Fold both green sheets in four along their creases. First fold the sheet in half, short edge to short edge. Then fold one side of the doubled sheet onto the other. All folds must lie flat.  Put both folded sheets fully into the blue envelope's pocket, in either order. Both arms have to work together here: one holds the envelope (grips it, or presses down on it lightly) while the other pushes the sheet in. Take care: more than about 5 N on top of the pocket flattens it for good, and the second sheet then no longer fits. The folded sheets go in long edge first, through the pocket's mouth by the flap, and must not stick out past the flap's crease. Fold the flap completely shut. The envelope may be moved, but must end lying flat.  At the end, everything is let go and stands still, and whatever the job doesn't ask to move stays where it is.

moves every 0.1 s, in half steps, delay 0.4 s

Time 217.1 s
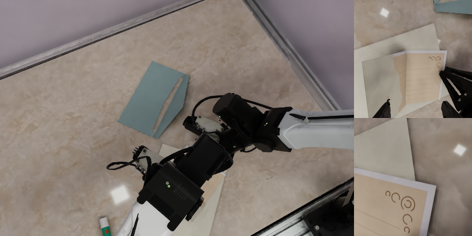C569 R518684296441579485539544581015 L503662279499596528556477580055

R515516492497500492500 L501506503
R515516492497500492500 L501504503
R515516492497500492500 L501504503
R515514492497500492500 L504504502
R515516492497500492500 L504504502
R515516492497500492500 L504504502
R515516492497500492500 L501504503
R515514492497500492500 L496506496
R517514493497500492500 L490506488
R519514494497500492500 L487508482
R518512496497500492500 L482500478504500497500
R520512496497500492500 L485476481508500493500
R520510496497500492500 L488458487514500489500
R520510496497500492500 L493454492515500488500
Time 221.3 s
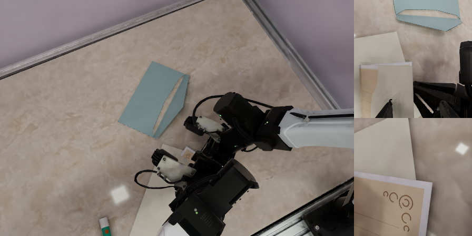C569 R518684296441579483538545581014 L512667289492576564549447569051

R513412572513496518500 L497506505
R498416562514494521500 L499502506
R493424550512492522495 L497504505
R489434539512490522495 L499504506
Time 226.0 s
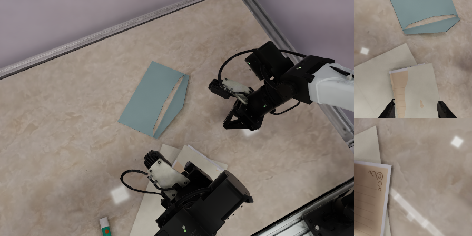C569 R533668313444581480540547579012 L505660281490577563570461559045

R487490455466492496506 L498466445500558513494
R486490453463490497500 L497468443500558513500
R484490452463490497506 L497470443500558513500
R485490450463490497500 L498470441499558515500
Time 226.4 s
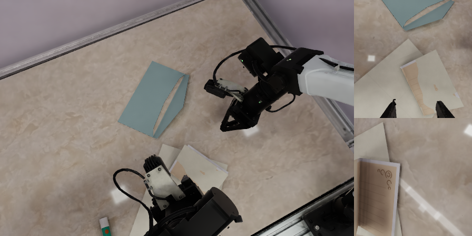C569 R532669311446579470540555573020 L502657274496577563586470541042

R488488449464490495506 L498472441499558515495
R487486451463490497500 L497474440499558515495
R486486453466490496506 L493480438497554514495
R488486453466492496500 L493484443497550514500
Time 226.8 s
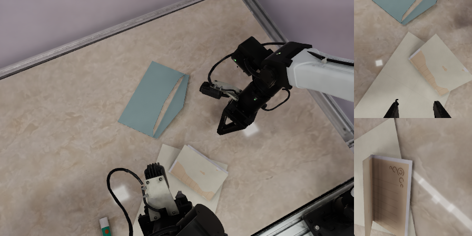C569 R530668309448575459539563567026 L499654266503579561596481520037

R491486455470492496500 L495486448496542512500
R493486461476494499500 L498494459496532507500
R496486464479494498500 L497498461495526506500
R495486466479496498500 L497500462496524504500
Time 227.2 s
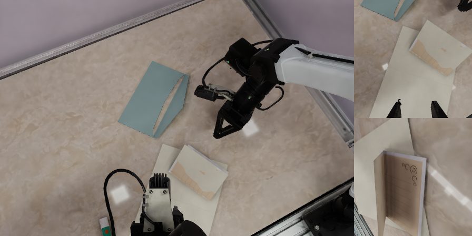C569 R527668306450570449538570560033 L497651259510580559599491496032

R494488468479496498500 L495498462496524504500
R492488467479496498500 L495496462496524504500
R492488467479494498500 L495492462496524503500
R492488467481494497500 L497494462496522503500
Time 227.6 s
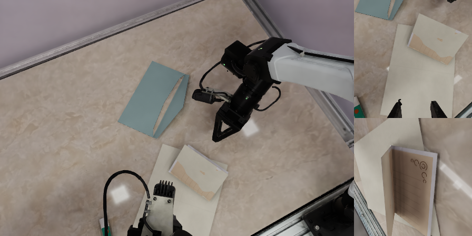C569 R527668304452567444538574556034 L496650256513581557598497483031

R495488470483496498500 L498498468496516500500
R497488471486496497500 L502500474496512498500
R497488474487498498500 L503500477496508496500
R496488476487498498500 L502500479496508496500
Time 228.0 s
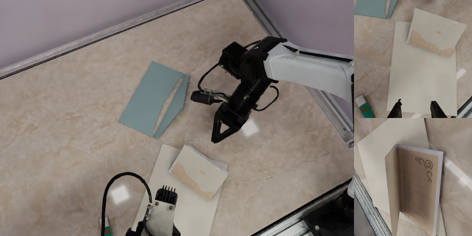C569 R526668303453564440537576553034 L495649253514582556597501475031

R497492479489498499500 L504500479496506494500
R498494486492498498500 L505498482498506495500
R501498494 L505496489498504495500
L504498497
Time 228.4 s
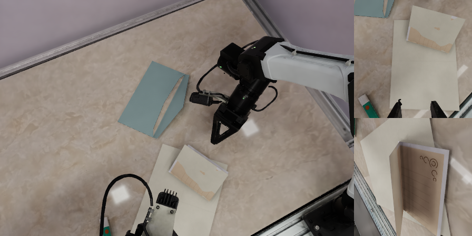C569 R526667302453563438537578551034 L495649252514582555596503471031

hold
L500502504
L500500504
L499498506
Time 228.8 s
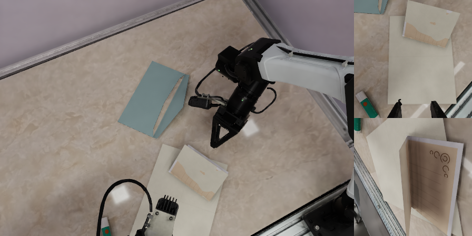C569 R525666299454560435537580548034 L495649249517583553595501468031

L502498505
L502498505
L503498504
L501498503
L501500503
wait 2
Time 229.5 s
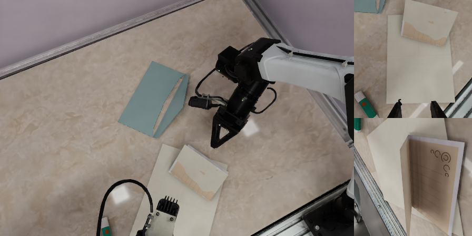C569 R525666299455560434537580548034 L495649249518583552595500467031

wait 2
R494504490504500500500
R488508478506500496500
R485510468509502496500
R485512459508502493500
R485512463510504494500
R481516475511504496500
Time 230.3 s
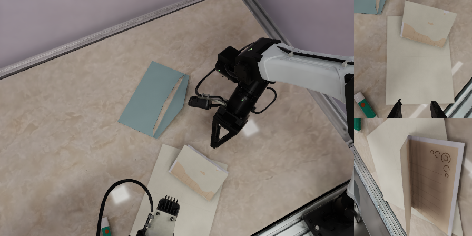C569 R525666299454561435537580548034 L495649249519583553595499467031

R484522478508504497500
R487524482506504496500
R489522486505504498500
R494516490505504498500
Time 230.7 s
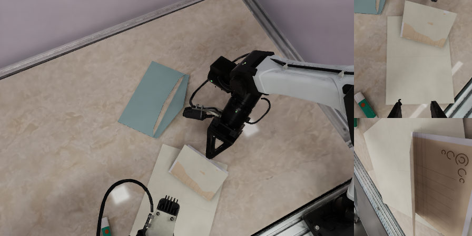C569 R522669293457562435538578549034 L495649249519583553595499467031

R496514491504504497500
R496514489504504497500
R496516487
R496518485
